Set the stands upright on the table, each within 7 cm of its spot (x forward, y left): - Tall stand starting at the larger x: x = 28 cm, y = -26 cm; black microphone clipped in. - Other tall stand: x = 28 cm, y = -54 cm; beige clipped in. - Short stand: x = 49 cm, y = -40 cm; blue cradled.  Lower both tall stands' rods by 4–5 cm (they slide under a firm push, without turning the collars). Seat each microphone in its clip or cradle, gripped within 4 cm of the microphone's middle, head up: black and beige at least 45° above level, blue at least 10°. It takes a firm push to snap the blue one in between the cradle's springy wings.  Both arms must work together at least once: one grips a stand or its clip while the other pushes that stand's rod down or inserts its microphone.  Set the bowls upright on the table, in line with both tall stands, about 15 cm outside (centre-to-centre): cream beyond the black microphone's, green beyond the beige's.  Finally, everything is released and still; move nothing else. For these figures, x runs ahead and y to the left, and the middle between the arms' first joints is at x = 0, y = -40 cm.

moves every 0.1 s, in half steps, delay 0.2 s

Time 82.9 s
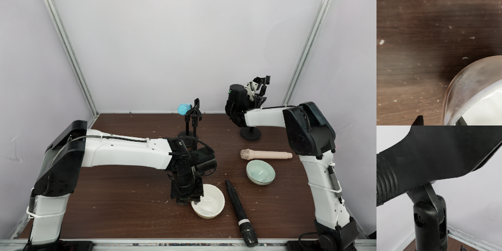C539 R584604426583500556556499417033 L504648328515599500599485499030

R498542513495496497500 L507498503
R499536511495496497500 L507498503
R501524507 L505498503
R504512502498500499468 L504498502501500498471
R505504498500500500468 L502498501501500498471
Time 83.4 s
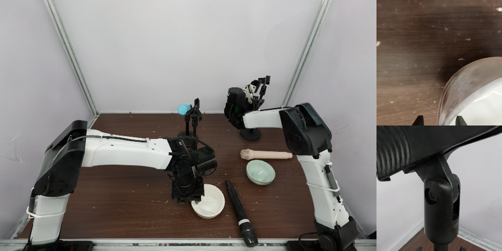C539 R583608428582500558558497418032 L505648328517599501599483500030

R504504497500502500483 L502500501501500498485
R504504497498500499490
R503504499496500498490
R503504499496500498490
R503526499486500493490 L500478500
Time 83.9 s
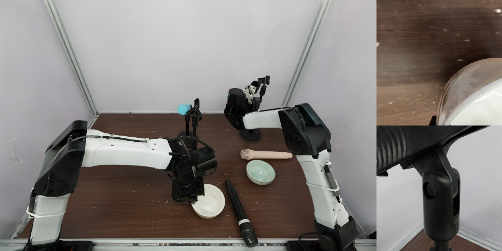C539 R584608428582500558558499418010 L505648328517599501599483500005

R501550498478500490490 L500458500
R504570497468500487490 L500438500
R502592496459500483490 L500420500
R503604495458502482490 L505424503
R503618493457502479490 L506438501
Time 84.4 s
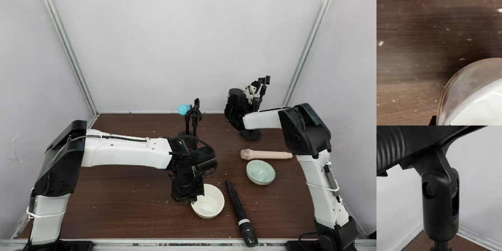C539 R584608428582500558558500418010 L505646328515599501599485500005

R503630493455502478490 L500454500
R504642491453500477490 L500460500
R504650491450500478490 L504458500
R504642491450502478490 L506458501501502494496
R505644489450502476490 L508460502502502492496
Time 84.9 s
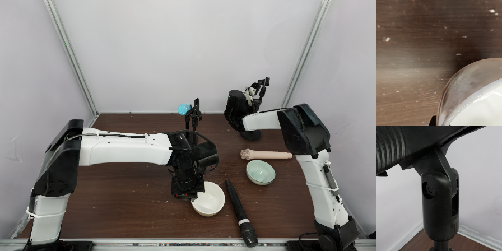C539 R584612428581500559559500419010 L504643328514599500599486500005

R506650487448502475490 L506466501502502492496
R506644487448502475490 L503474499
R507648486446502474490 L500482500
R508650484444502473490 L502490501
R508644484444502473490
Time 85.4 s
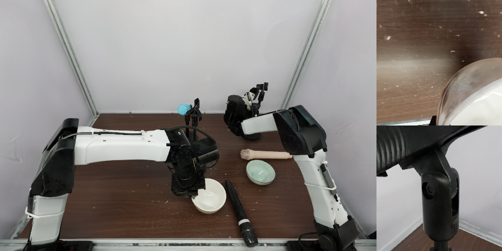C539 R584617428581500559559500419010 L505638328516599501599484500005

R509650482442502472490
R509640482442502472490
R509636482442502472490
R509630482444502473490
R509628482442502472490
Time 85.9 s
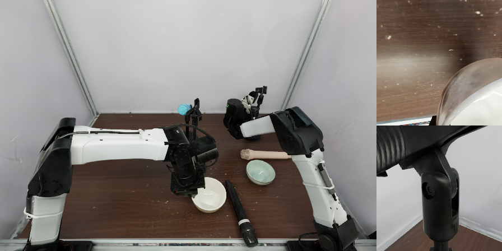C539 R584621428581500559559500419010 L505638328517599502599483499005

R509626482444502473490
R508624484444502473490
R508624484444502473490
R506596487455502478490
R504568491466502484490
R503556493469502485490
R503528495482502491490
R501502498493502497490
R501492498496502498490
R503476499
R501462498495502497490
R501450498495502497490
R501438498
R501430498
R501428498
R502426496
